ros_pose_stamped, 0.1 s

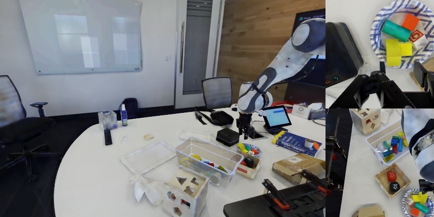R 610 -166 128, 1 -12 -99, -99 11 -2, 50. Camera -151 621 662, 89 -29 -35, -30 -95 1
pose: {position: {x: 0.6100, y: -0.1665, z: 0.1276}, orientation: {x: 0.665, y: -0.744, z: 0.047, w: 0.035}}
gripper: {position: 0.0496}

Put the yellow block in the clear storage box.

pose: {position: {x: 0.6082, y: -0.1645, z: 0.1154}, orientation: {x: 0.665, y: -0.745, z: 0.047, w: 0.036}}
gripper: {position: 0.0490}
